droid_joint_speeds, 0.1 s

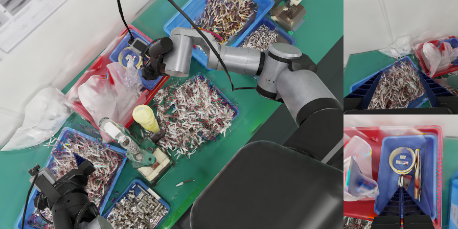R joints -41 -39 33 -84 -41 66 -64, 498 -196 52, 45 15 -88, 18 -98 -8, 6. L joints -7 10 6 -138 14 85 93, 431 220 216, 78 -12 -61, -17 -99 -2, 103. Camera 197 8 1007, 13 -14 -98, -74 -67 0

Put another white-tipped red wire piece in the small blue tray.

[-0.01, 0.05, 0.02, 0.13, 0.01, -0.08, -0.05, 1.00, 0.00, 0.00, 0.00, 0.00, 0.00, 0.00, 0.00, 0.00]
